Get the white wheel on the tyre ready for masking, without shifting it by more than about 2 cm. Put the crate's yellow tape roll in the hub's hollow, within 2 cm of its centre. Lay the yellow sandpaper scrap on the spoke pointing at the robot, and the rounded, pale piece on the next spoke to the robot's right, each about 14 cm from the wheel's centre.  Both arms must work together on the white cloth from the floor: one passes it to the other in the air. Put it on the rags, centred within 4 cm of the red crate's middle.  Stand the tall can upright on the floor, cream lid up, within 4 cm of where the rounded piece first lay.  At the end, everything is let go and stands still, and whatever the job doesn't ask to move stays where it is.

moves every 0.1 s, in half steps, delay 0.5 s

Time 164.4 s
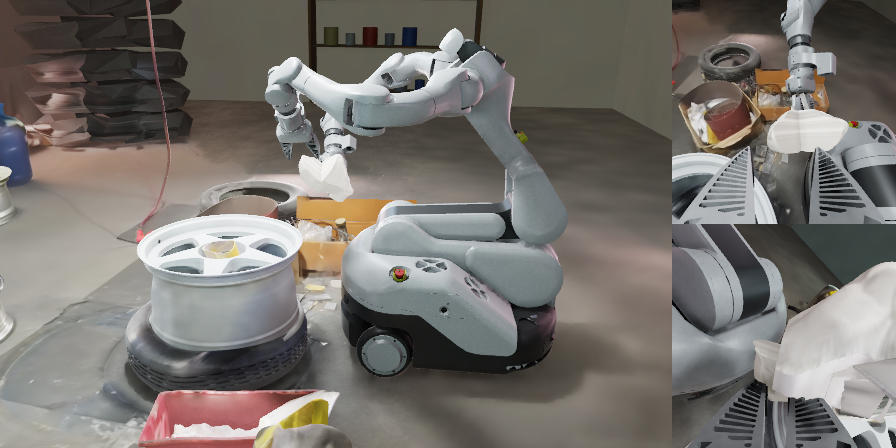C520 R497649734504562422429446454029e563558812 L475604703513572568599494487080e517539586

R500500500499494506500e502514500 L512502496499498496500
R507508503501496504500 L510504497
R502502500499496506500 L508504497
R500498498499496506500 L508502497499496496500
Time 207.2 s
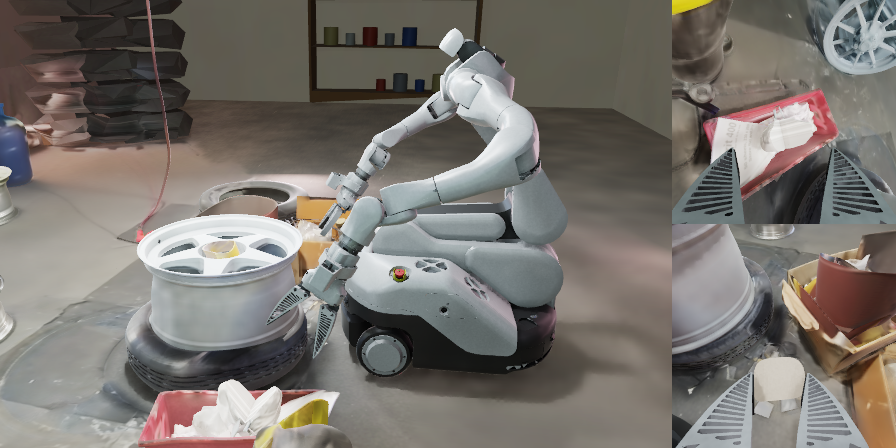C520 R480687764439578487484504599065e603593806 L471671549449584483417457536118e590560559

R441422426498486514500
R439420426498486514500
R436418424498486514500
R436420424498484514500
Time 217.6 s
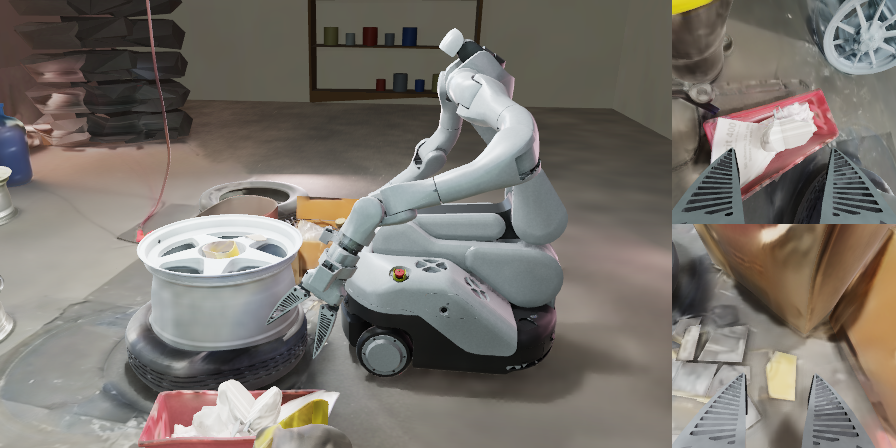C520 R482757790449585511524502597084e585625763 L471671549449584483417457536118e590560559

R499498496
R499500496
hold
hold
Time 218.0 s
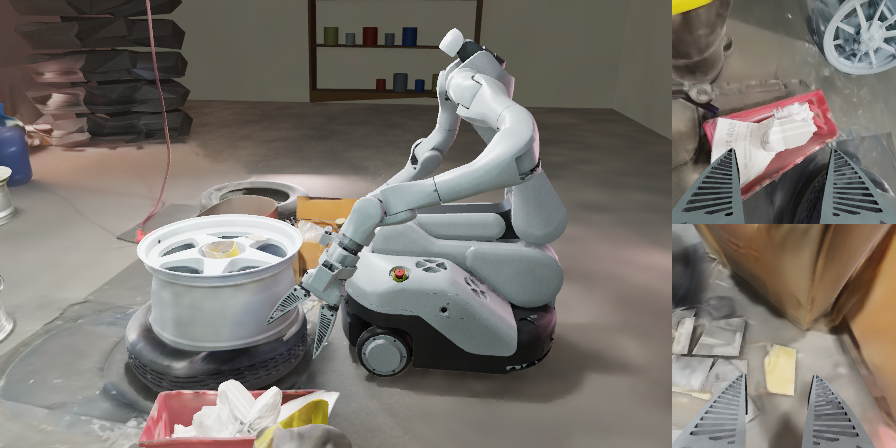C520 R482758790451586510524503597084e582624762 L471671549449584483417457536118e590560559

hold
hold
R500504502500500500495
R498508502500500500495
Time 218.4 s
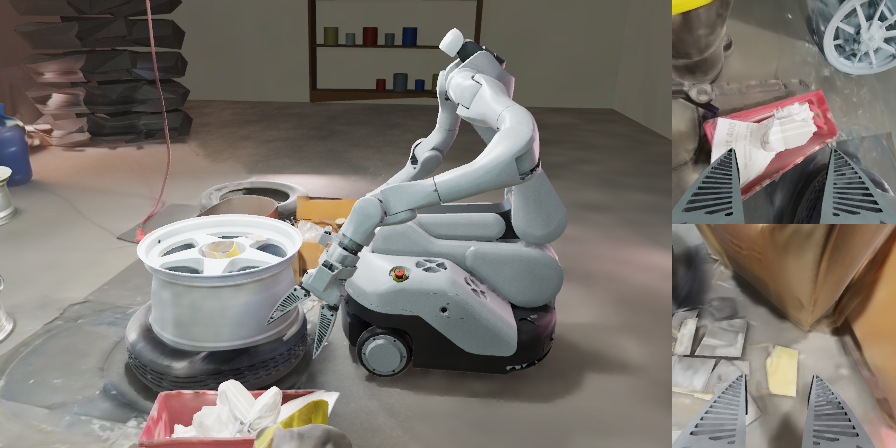C520 R482758790451587510524503597084e582624762 L471671549449584483417457536118e590560559

R496506503500500502490
R492504501500500502490
R494506501500498502490
R494504501500498502490
R494502503500500502490
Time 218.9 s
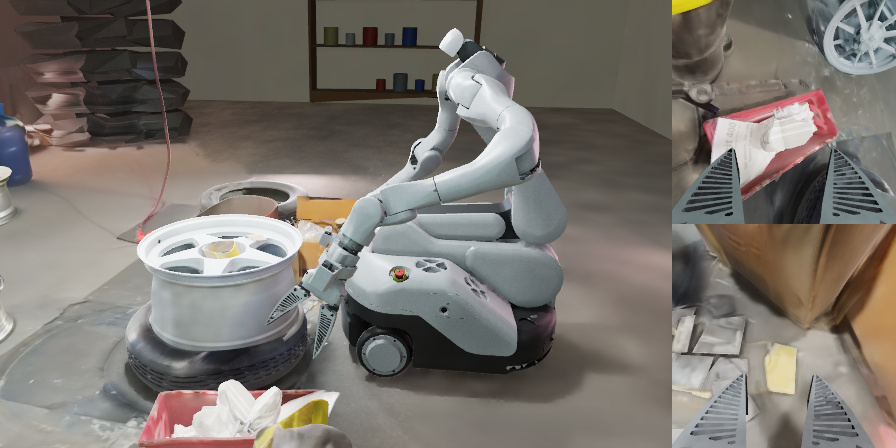C520 R483759790452587510524503597079e581624761 L471671549449584483417457536118e590560559

R496502501500500502490
R496504501500500500491
R496506501500498500495
R494502499
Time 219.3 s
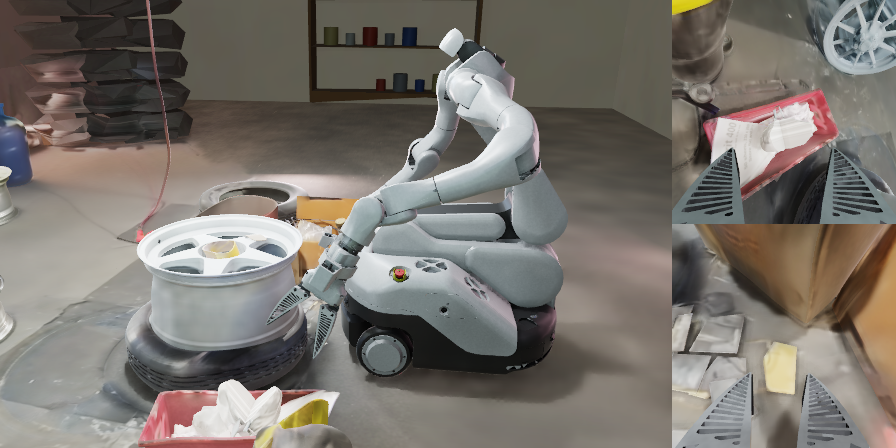C520 R483761790451587510524503597063e579624760 L471671549449584483417457536118e590560559

R494502499
R494504499
R494502501
R494500501
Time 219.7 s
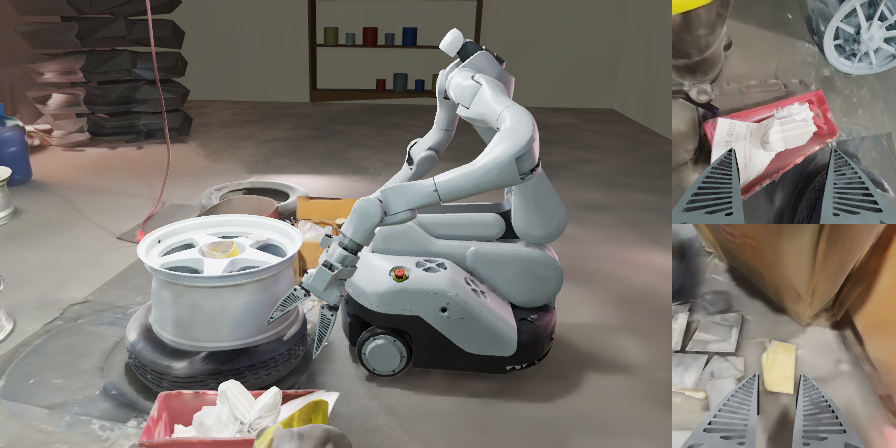C520 R483762791451587509524503597050e577624759 L471671549449584483417457536118e590560559

R496500499
R496500499
R496500499
R496500499
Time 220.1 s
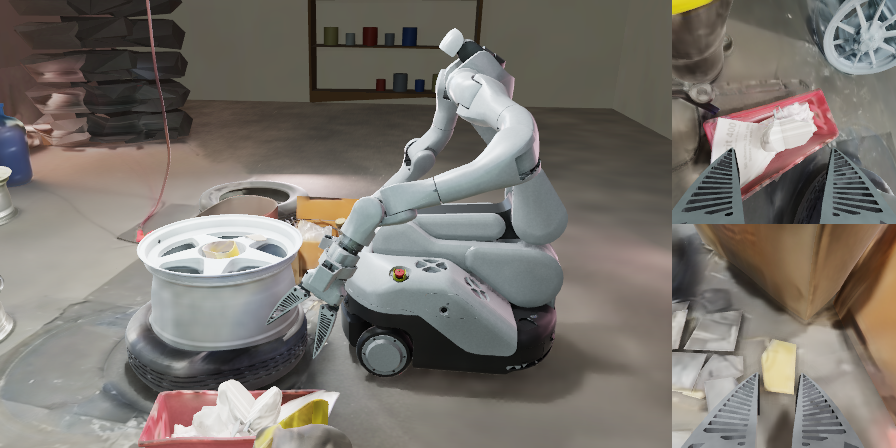C520 R483763791451587509524503597050e575623758 L471671549449584483417457536118e590560559

R498502498
hold
R498502500
hold
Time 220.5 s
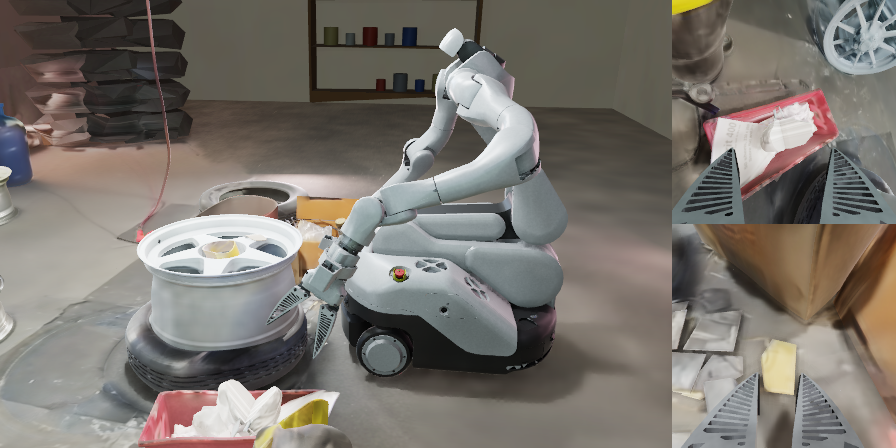C520 R482763791451587509524503597050e574623758 L471671549449584483417457536118e590560559

hold
hold
hold
R500502500500500500495
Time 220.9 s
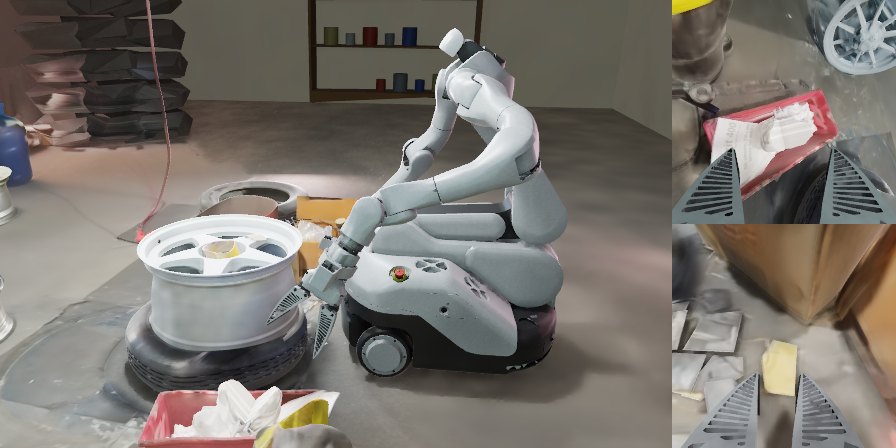C520 R482763791451587509524503597050e573623757 L471671549449584483417457536118e590560559

R500500500500500500495
R500500500500500500490
R502500502500500500490
R507502503502502500490
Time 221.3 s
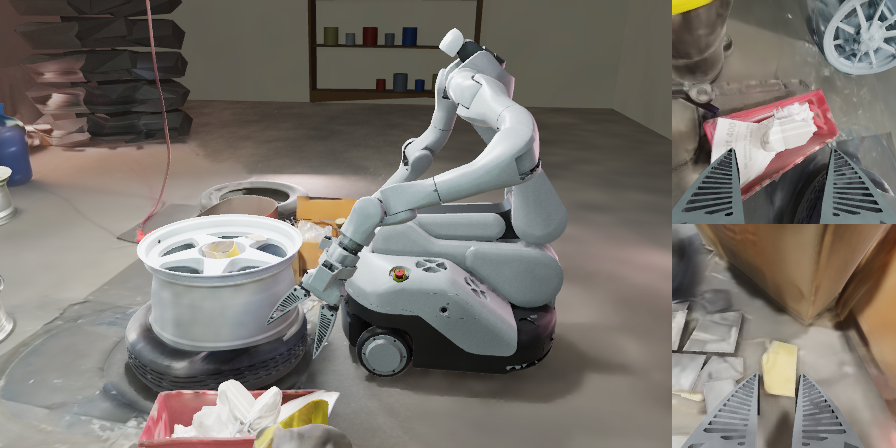C520 R482763790451587509524503597050e573623757 L471671549449584483417457536118e590560559

R504502501500502500490
R502502500500500500490
R500500500500500500492
R498500500500500500493
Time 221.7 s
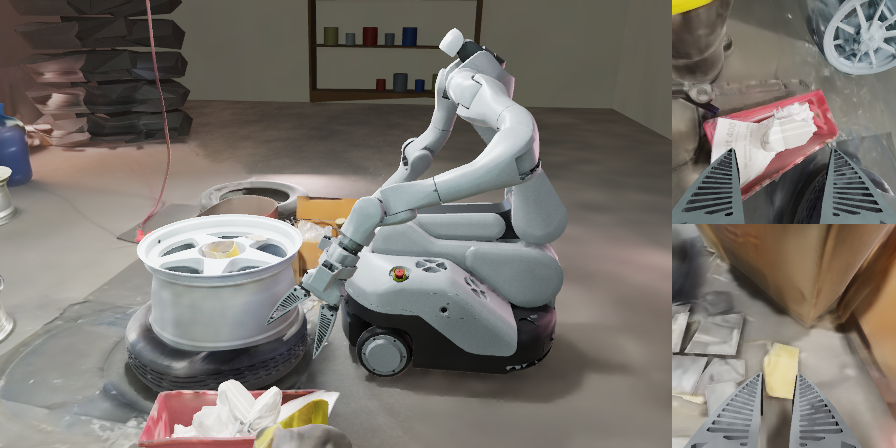C520 R481763791450586510523503597035e573623757 L471671549449584483417457536118e590560559

R500500500500500500495
R500500500500500500505
R502474502
R506460499
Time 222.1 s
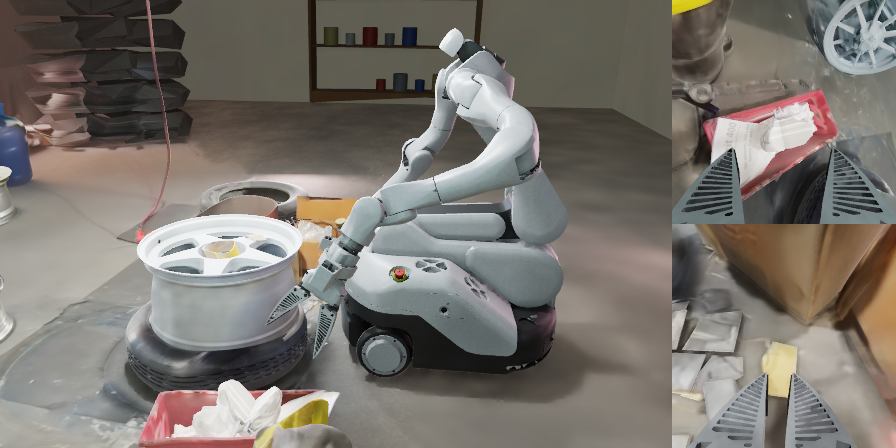C520 R482764790451586510524503597028e573623757 L471671549449584483417457536118e590560559

R522440499
R522460499
R518490499
R512504500
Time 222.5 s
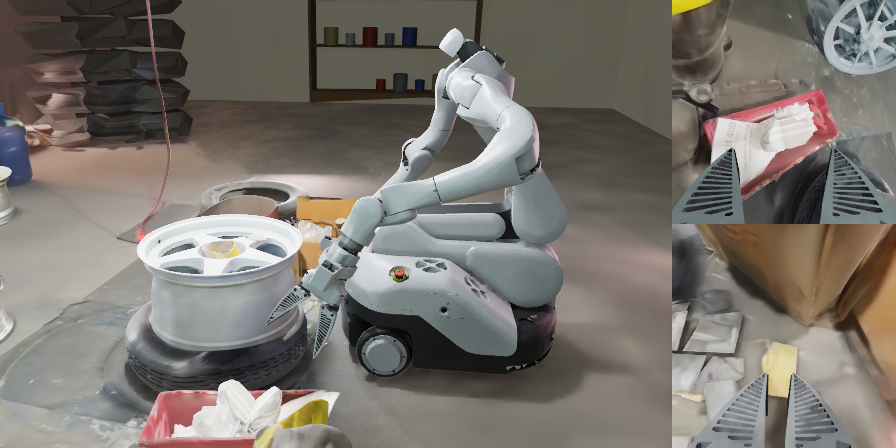C520 R480761790450586510524503597028e576623759 L471671549449584483417457536118e590560559

hold
hold
hold
hold
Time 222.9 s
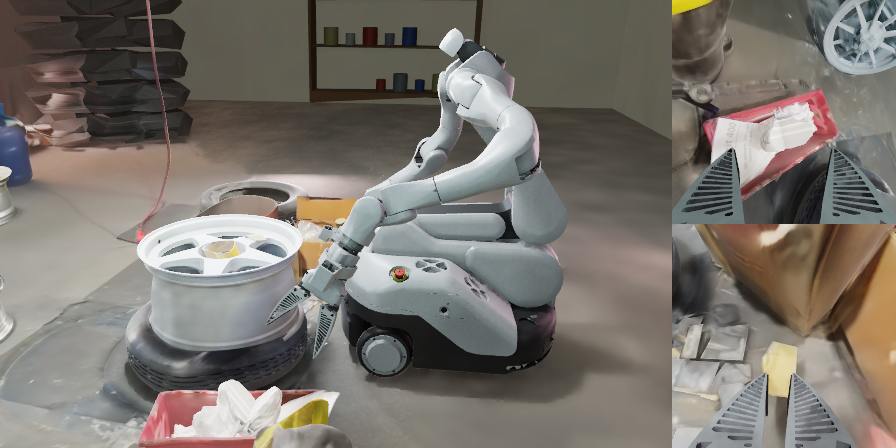C520 R483753790450586510523503597028e587624765 L471671549449584483417457536118e590560559

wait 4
R504456489
R509412478
R518398471
R524402468
R513404462500492502500
R503406455501490504500
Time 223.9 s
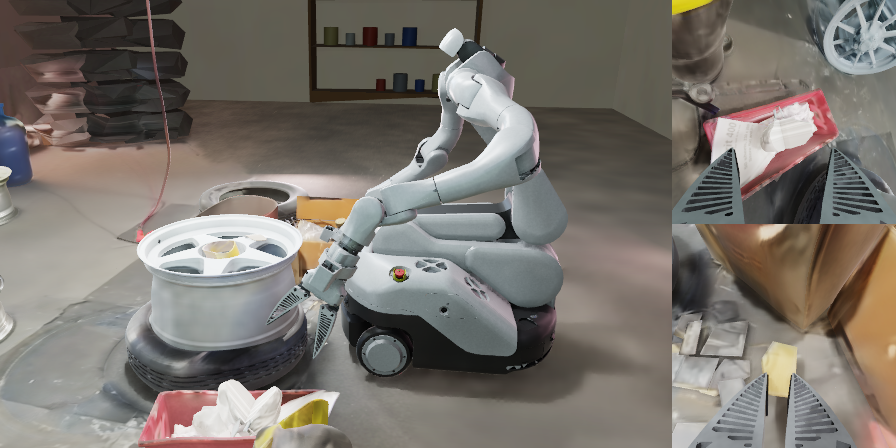C520 R483750790450586510525503597027e591624766 L471671549449584483417457536118e590560559

R493410451501486506500
R484410444499484510500
R475412441500482512500
R471416438500480512500
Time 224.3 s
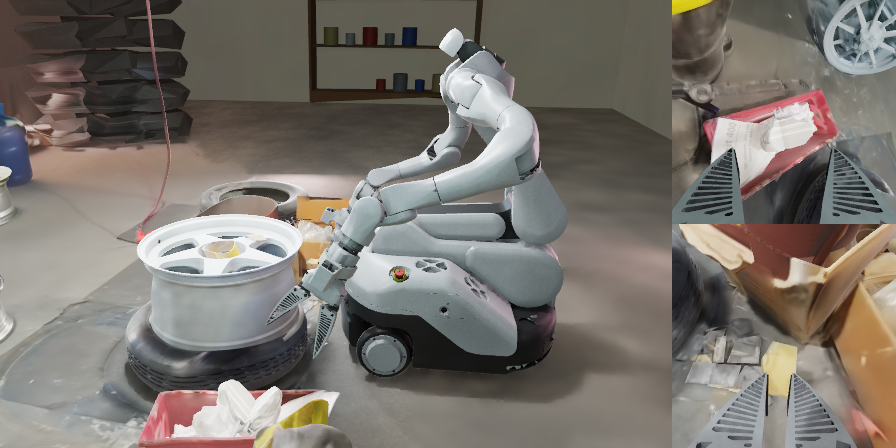C520 R484728784449586509523503597027e601622772 L471671549449584483417457536118e590560559

R467416438500478512500
R463414439500478514500
R462412437500478514500
R460408435500478514500
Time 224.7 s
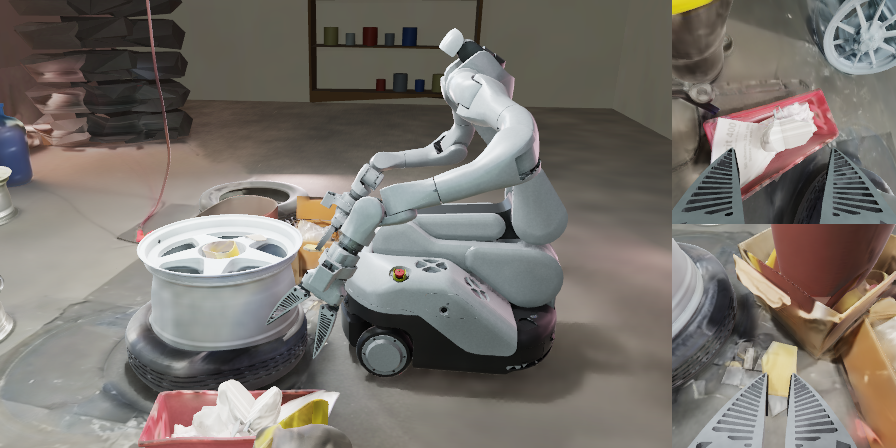C520 R481709773443582503512504599027e606620775 L471671549449584483417457536118e590560559

R460408435500478514500
R460410435500478516500
R460412431500478514500
R458414433500480514500
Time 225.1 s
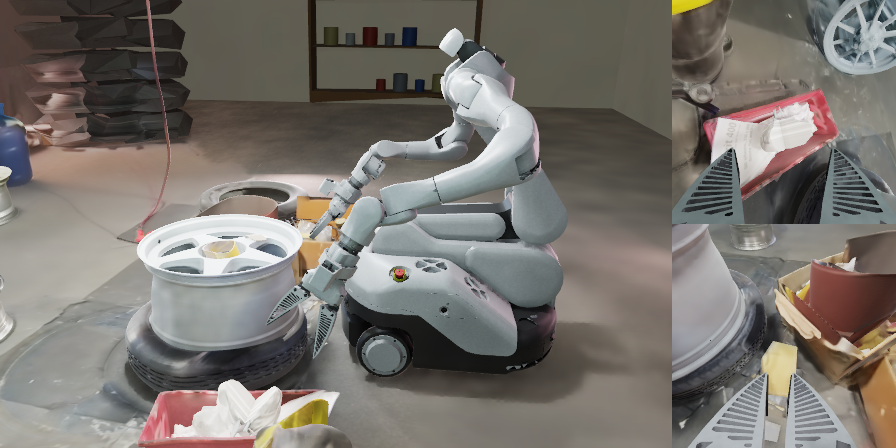C520 R474690759435576493495505600027e606618779 L471671549449584483417457536118e590560559

R455414430498480512500
R457418426497480510500
R453418426499480510500
R450418422499480510500
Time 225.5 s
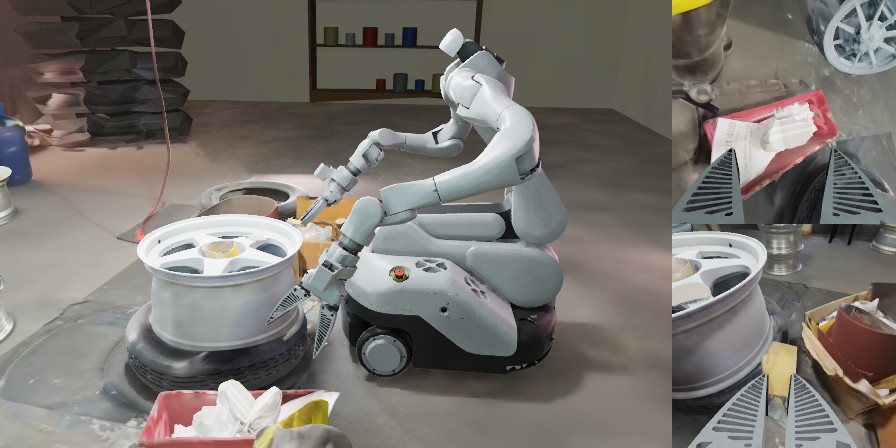C520 R467675748431570484482504598027e601617782 L471671549449584483417457536118e590560559

R448420421497480510500
R446422419497480508500e413480501
R444426419499482506500e405474500
R439422428499484508500
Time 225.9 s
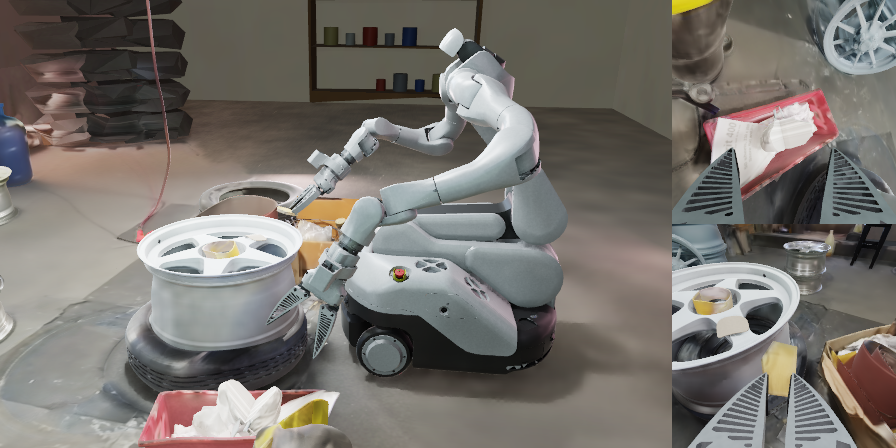C520 R459660734429565474468503595027e591616783 L471671549449584483417457536118e590560559

R438422424497484508500
R444426419497482507500
R463450453499490504500e441472495
R480474487e475482508
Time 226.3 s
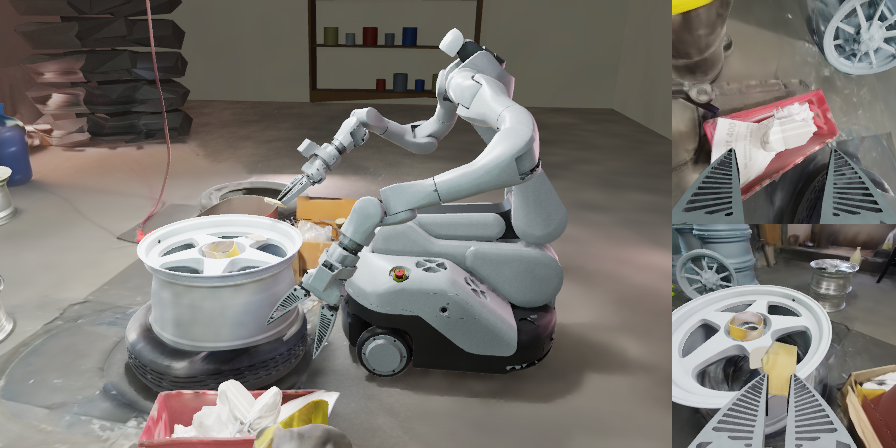C520 R451647717431562463455503589027e576614782 L471671549449584483417457536118e590560559

R490490501
R496496501
hold
R497498496
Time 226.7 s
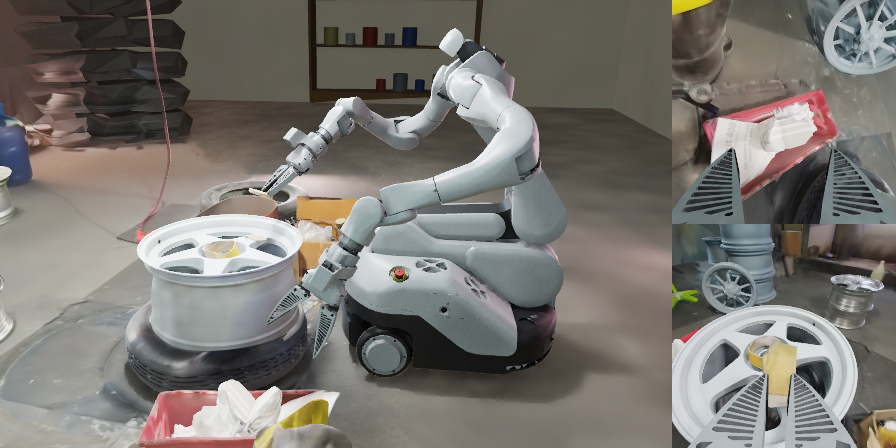C520 R442635704433559455446503584027e562610779 L471671549449584483417457536118e590560559

hold
hold
hold
hold
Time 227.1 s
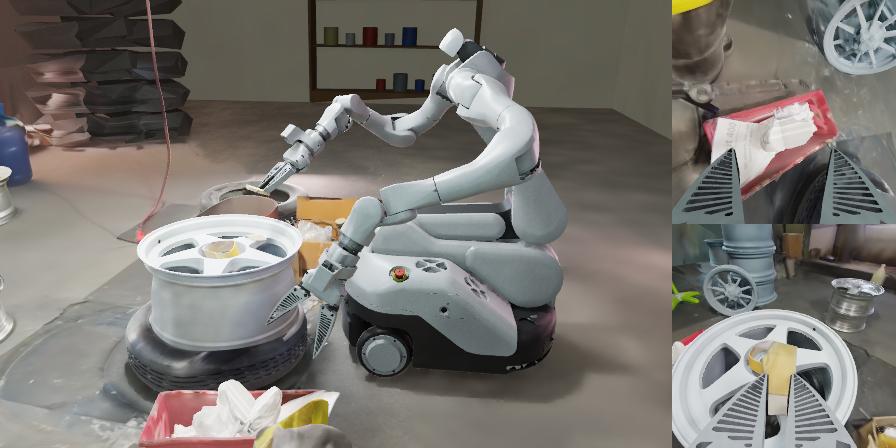C520 R441634704433559455446502584027e559608780 L471671549449584483417457536118e590560559

hold
R498510488502500498500e493500493
R496540458503500492500e475504469
R496572416504498483500e454504438
R507594380509494478500e438498410
R518596362519490479500e430488393
R529586364528488484500e431478389
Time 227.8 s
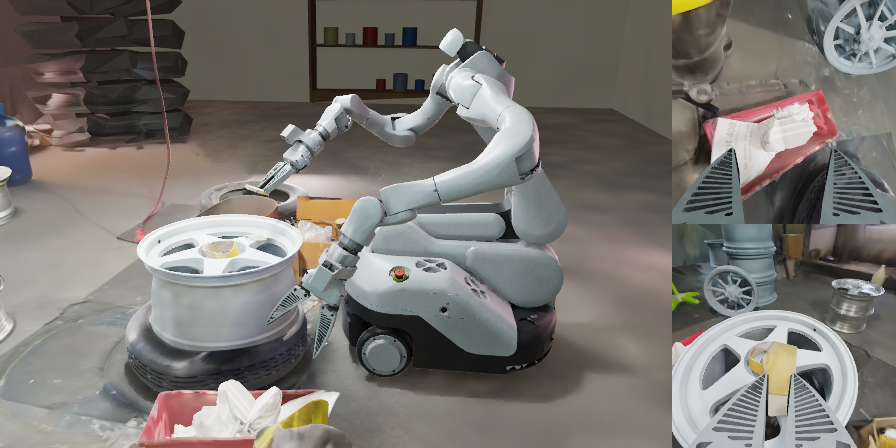C520 R441637702433560456446503584027e557609776 L471671549449584483417457536118e590560559

R528566387531486491500e440470398
R521542420530488498500e456470418
R512520456520492499500e472478448
R501500482508496501500e489488477
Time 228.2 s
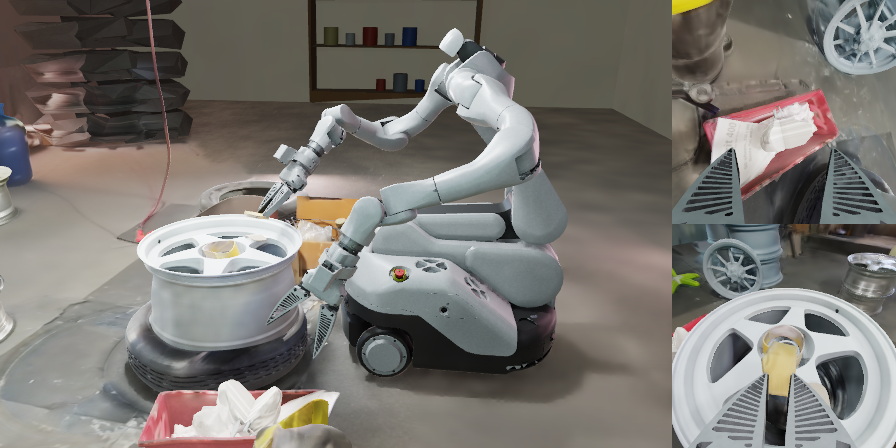C520 R444658679445574461443502582027e548607762 L471671549449584483417457536118e590560559

R499498496
hold
hold
hold
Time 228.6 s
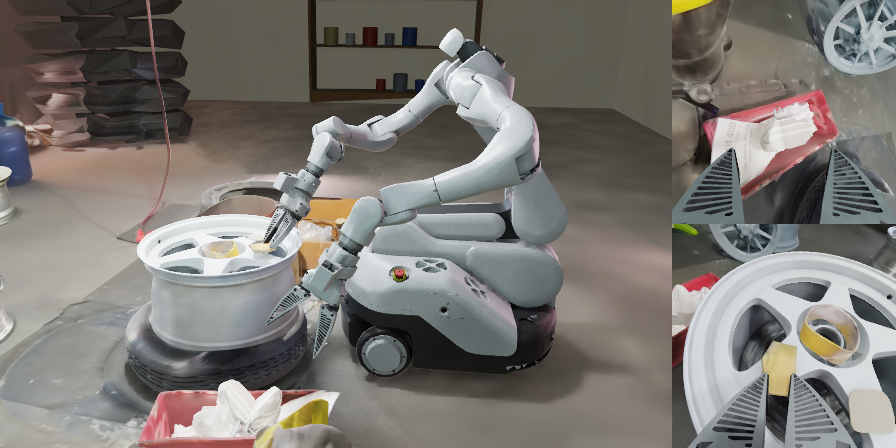C520 R449667666450581470438490578027e540604749 L471671549449584483417457536118e590560559

R503502504
hold
hold
hold
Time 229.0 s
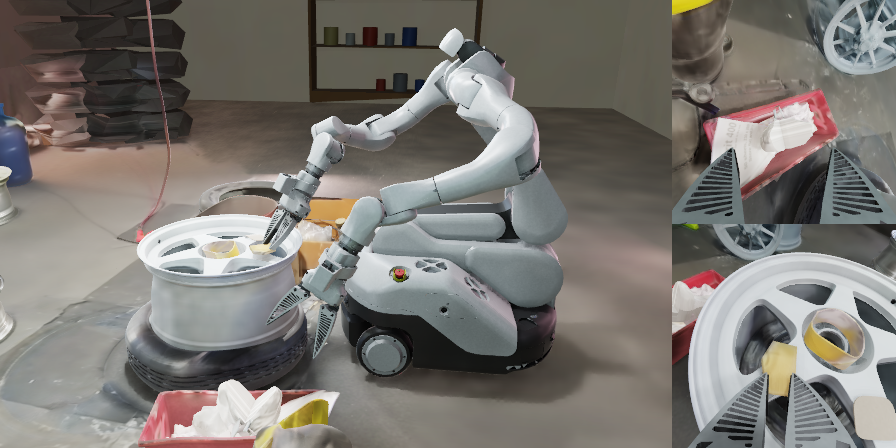C520 R448666665449581471438489577027e539603746 L471671549449584483417457536118e590560559

hold
R500510500
R500518500
R498520498
R498518500e492492517
R498514500e491488520
R487500506
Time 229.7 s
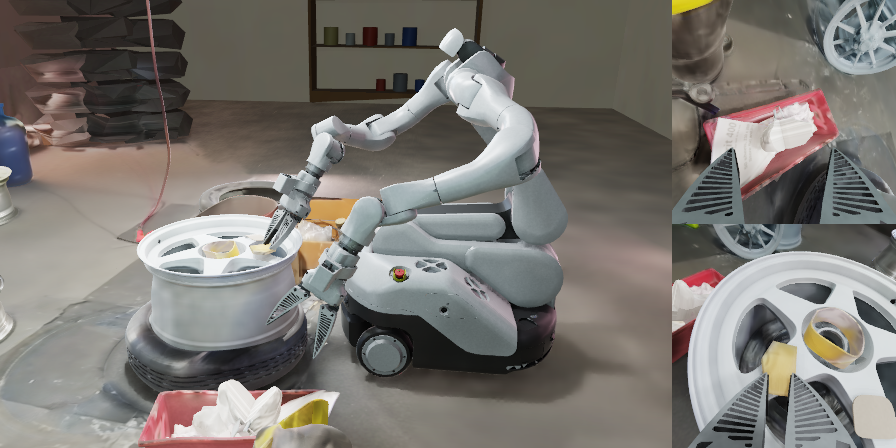C520 R449667666450581471437489577027e539603747 L471671549449584483417457536118e590560559

R490498503498502500525
R498500498498500500525
R498500498500500500516
hold
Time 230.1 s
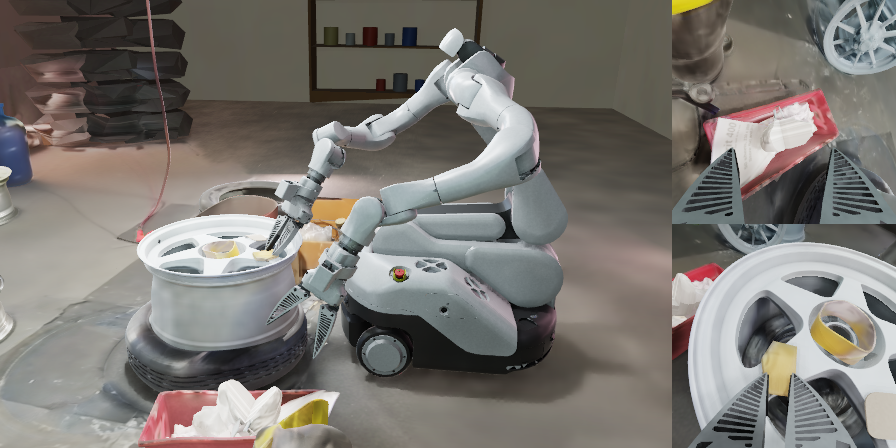C520 R449671665450582471437489577027e539603748 L471671549449584483417457536118e590560559

R498498498
hold
hold
R499458508500496500500
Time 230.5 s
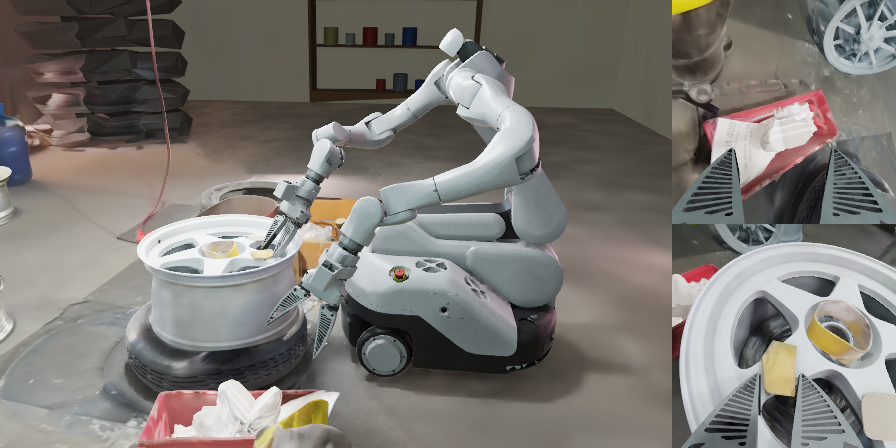C520 R449671666450581471437489577050e539602749 L471671549449584483417457536118e590560559

R498418516498492498500
R493410546497480496511
R494428570497468494511e457408618
R485432593499464496515e463386635
R468418600498466500510
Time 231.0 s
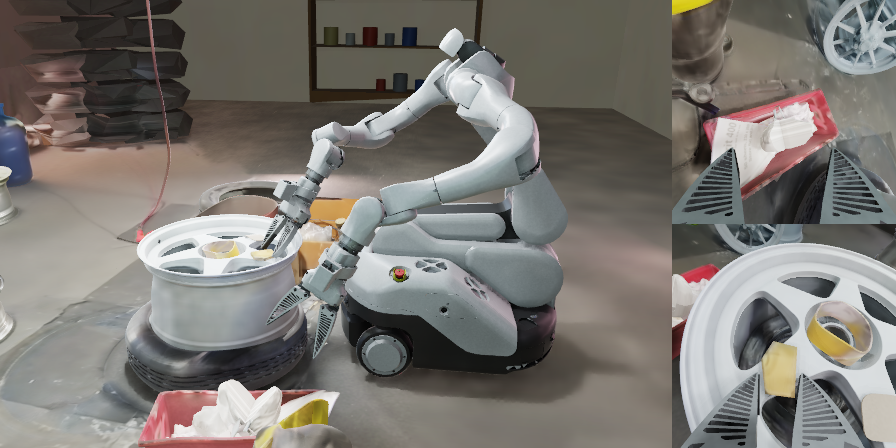C520 R449669666451582470436490577050e537600752 L471671549449584483417457536118e590560559

R473416593498466498514
R481420590497466496510
R479418590495464497514e503406564
R479418588495464497510
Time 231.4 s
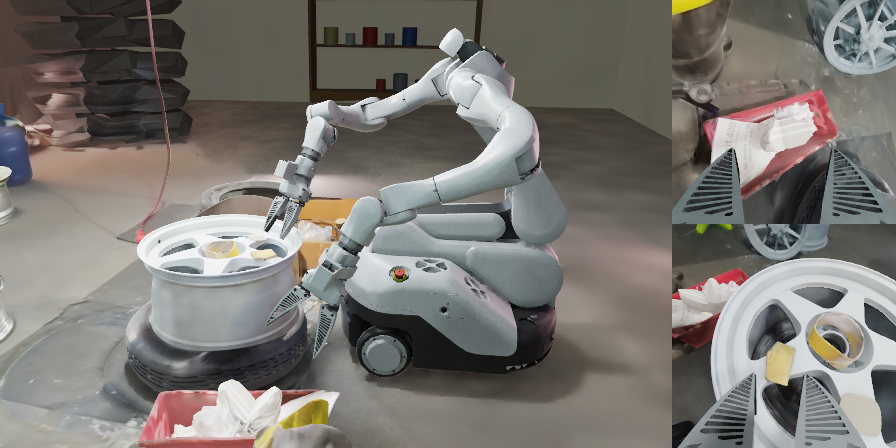C520 R452655675464583458421496561064e532587766 L471671549449584483417457536118e590560559

R478442554496482501506
R483472519
R498496502
hold
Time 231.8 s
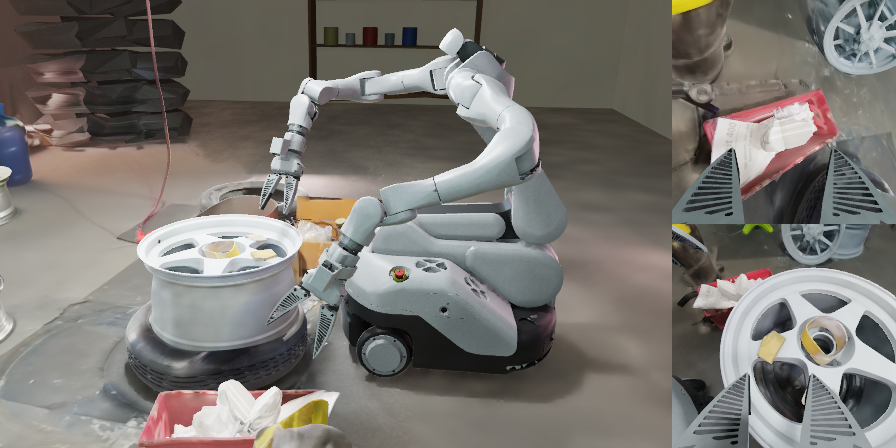C520 R450641695483583447406503535081e530568783 L471671549449584483417457536118e590560559

hold
hold
R495518521504500499500e502502502
R484568585516506500500e512512512
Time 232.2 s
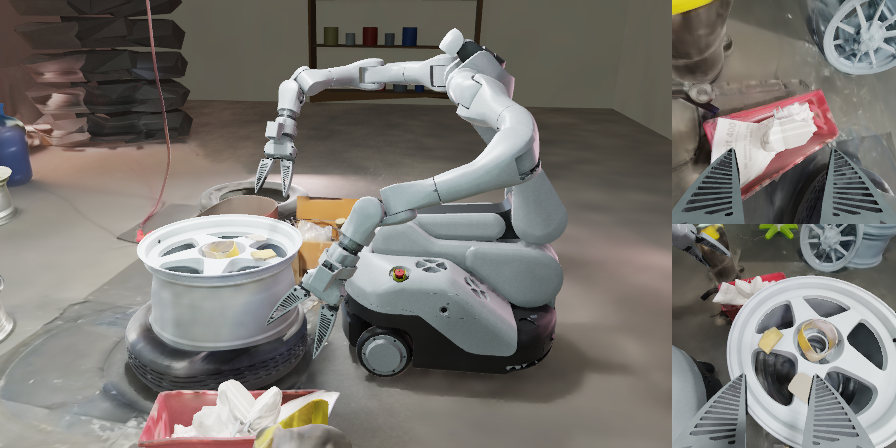C520 R448636700484583446405502531084e531562787 L471671549449584483417457536118e590560559

R478634677530516500500e528524528
R498686761544520496500e547534542
R506622679530514496500e530524528
R535628709533512493500e539524531
R579676818555510488500e559532544
R573626736539510488500e545524532
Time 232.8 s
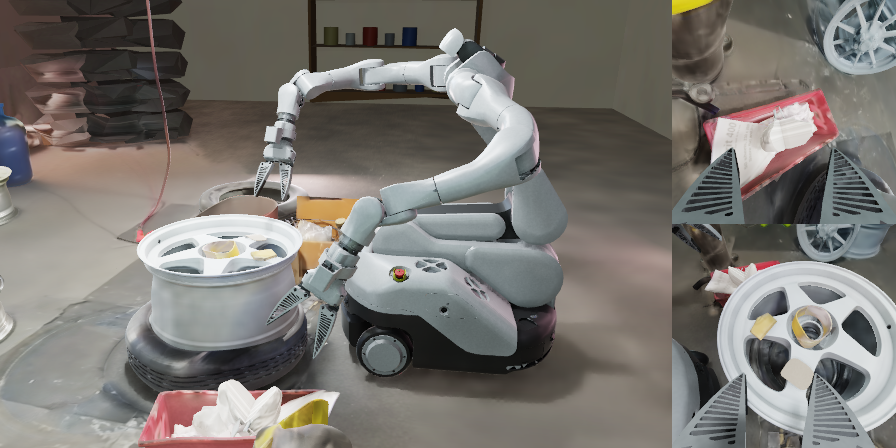C520 R445654724482590460407497536084e534565790 L471671549449584483417457536118e590560559

R601602730536506485500e549522531
R657618812553500478500e568524538
R630584725538502482500e551518529
R629554691532500481500e548512523
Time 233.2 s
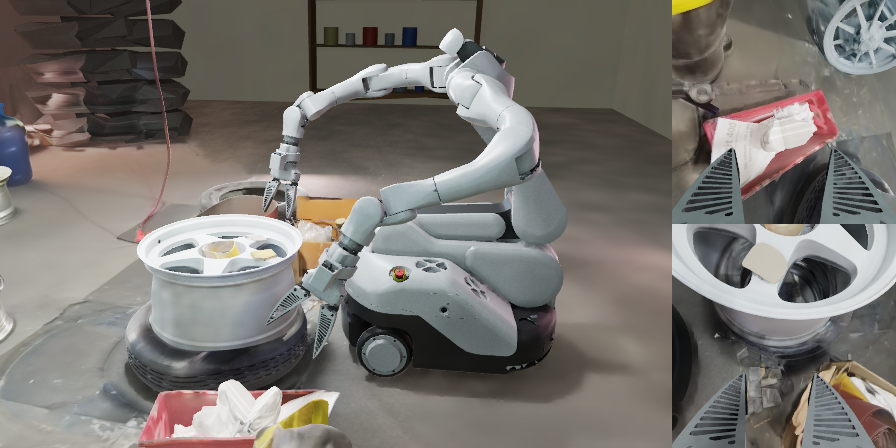C520 R452681770484598488409490541084e542569797 L471671549449584483417457536118e590560559

R660548725539494476500e554514524
R678538718536496472500e558512524
R612516627522498483500e537506515
R548506550509500493500e515502506
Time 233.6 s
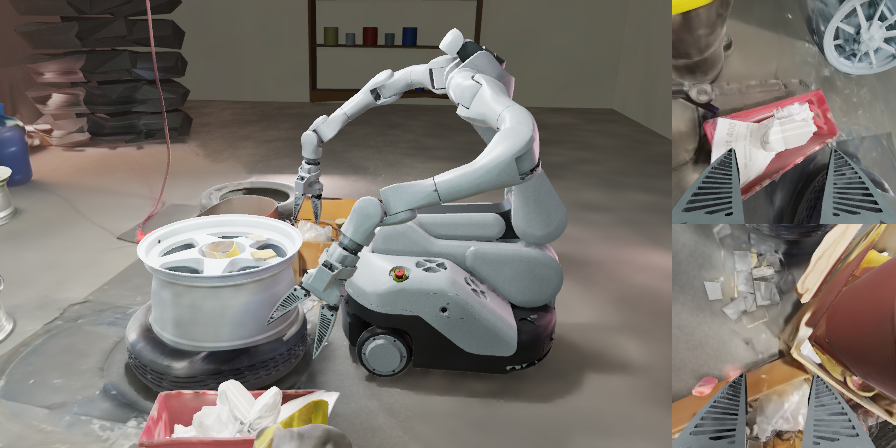C520 R476699818496599516409490540084e553573804 L471671549449584483417457536118e590560559

R514502512
R505502507
R505502505
R505502505
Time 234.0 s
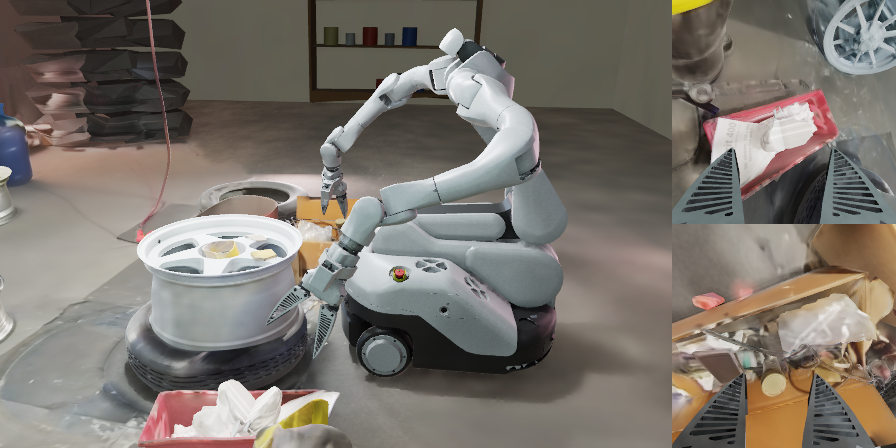C520 R504705856509592538406495534084e561575807 L471671549449584483417457536118e590560559

R503502504
hold
hold
hold
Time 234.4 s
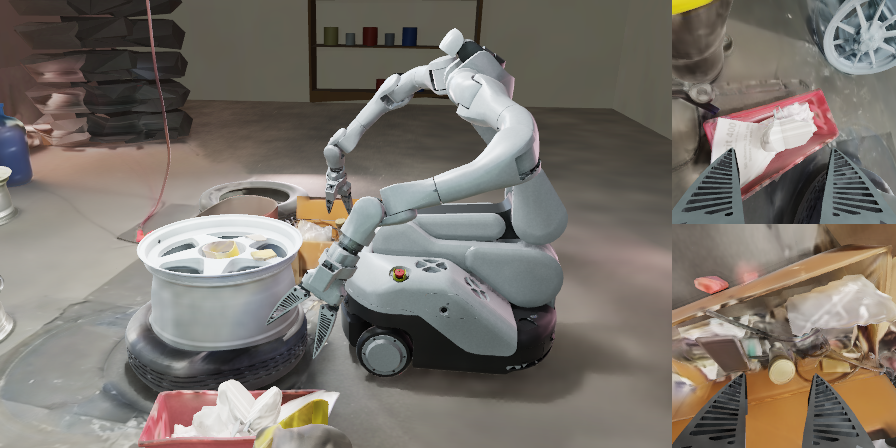C520 R505705857510592538406495534084e562576808 L471671549449584483417457536118e590560559

hold
R501510506500504502500
R502520512501506504500
R503526510499510506500
R503528508499510506500
R503528510501510506500
R503528508499508506500
R503528508498506502500
R503530508
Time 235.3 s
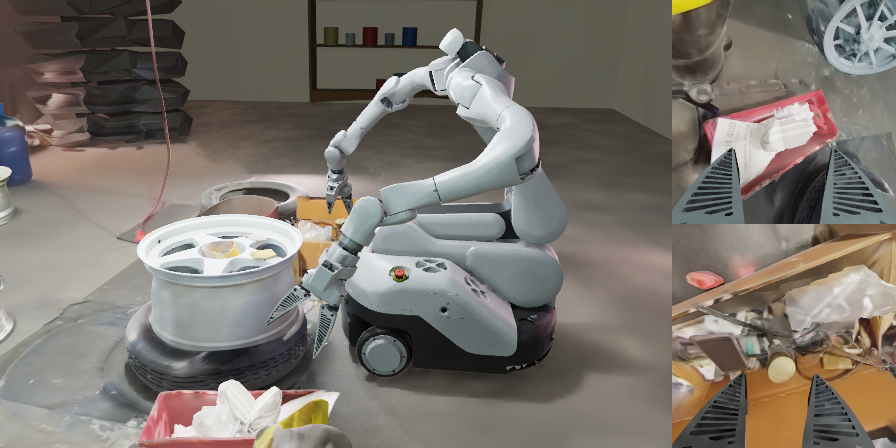C520 R506709860509592539408492539084e562579806 L471671549449584483417457536118e590560559

R498532502
R500532502498502502500
R501530504
R503530506
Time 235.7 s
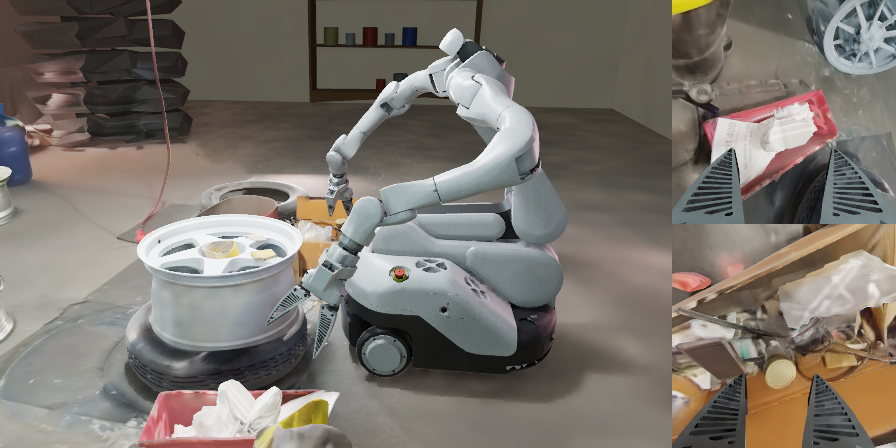C520 R506714863508592540410489543084e562583804 L471671549449584483417457536118e590560559

R501530504
R499520496498502500494
R499510492498502500494
R497504490498502500488
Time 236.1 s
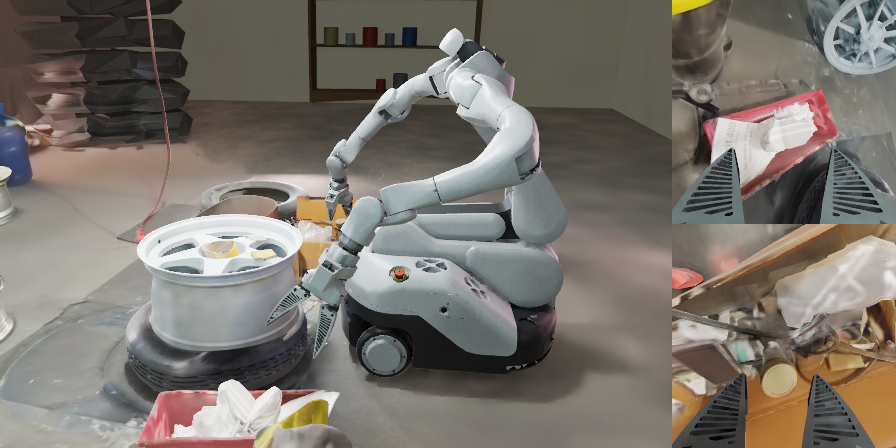C520 R507719865508592540411489544084e560588800 L471671549449584483417457536118e590560559

R499502492498502500488
R499502492498500500488
R499502494498500502488
R497500496498502502488
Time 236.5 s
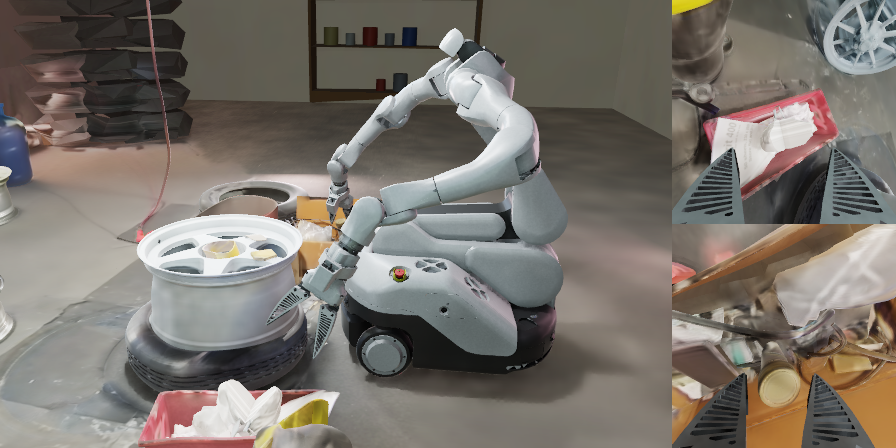C520 R507722867508591540411488544078e559592797 L471671549449584483417457536118e590560559

R498498498500502500488
R496498501500500500494
R498500500500500500494
R500460502500500500494
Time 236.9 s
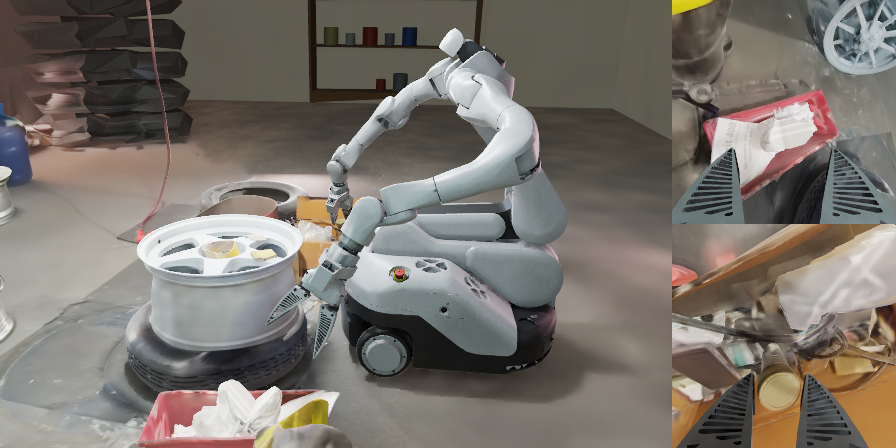C520 R507723866508592539411489544061e559593796 L471671549449584483417457536118e590560559

R500422500500500500504
R497394510
R494392511
R493394509
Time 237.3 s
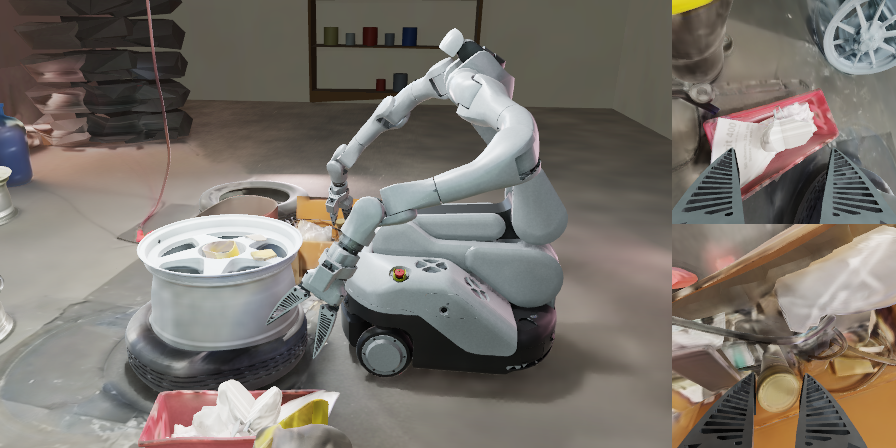C520 R507723866508592539411489545061e560590799 L471671549449584483417457536118e590560559

R493396509
R493396509
R495396507
R495396507
